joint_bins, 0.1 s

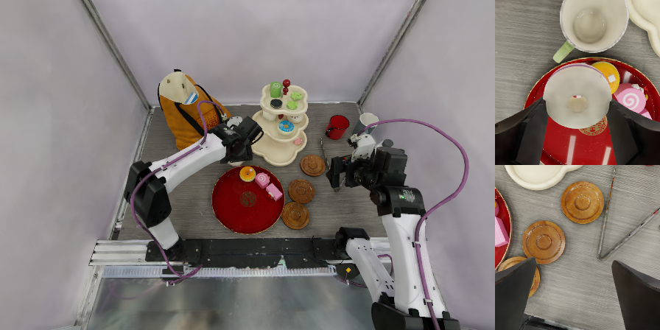R joints -5 40 49 -48 -15 -12, 217 -283 220, 77 20 -61, 25 -97 0, 82. L joints -44 101 87 -54 -27 -47, 318 76 158, 55 10 -83, 15 -99 -3, 61. Camera -116 16 854, 50 2 -87, -1 -100 -2

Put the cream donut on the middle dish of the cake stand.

128 128 128 128 128 128 245 131 125 125 138 136 145 150
